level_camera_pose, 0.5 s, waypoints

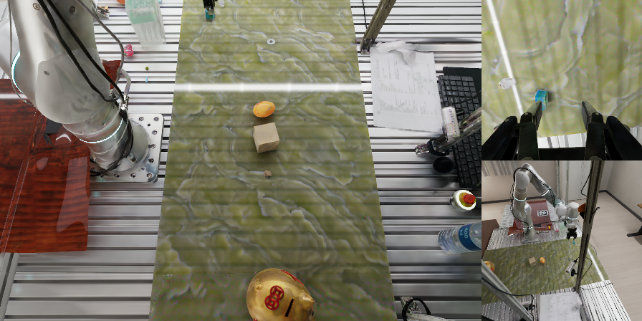R -93 745 825, 1 100 0, -14 0 -99, 49. Camera 830, 0 93 36, 100 0 0
R477686456501600500486500401049

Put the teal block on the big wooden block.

R472693467500600500485500401048
